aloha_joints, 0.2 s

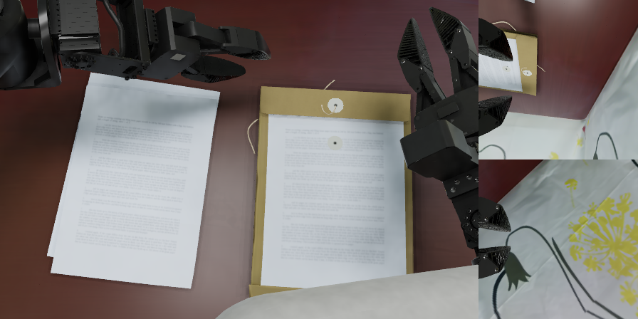R joints 10 -27 25 -137 26 38 4, 490 -113 260, 95 27 -18, 32 -69 65, 20. L joints -42 50 -51 -86 142 47 29, 465 84 147, 21 -74 -64, 17 -62 77, 49. Camera 145 63 875, 24 3 -97, 12 -99 0
[-0.725, 0.872, -0.884, -1.493, 2.477, 0.818, 0.515, 0.53, 0.174, -0.476, 0.444, -2.398, 0.456, 0.656, 0.067, 0.22]

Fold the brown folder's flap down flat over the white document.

done
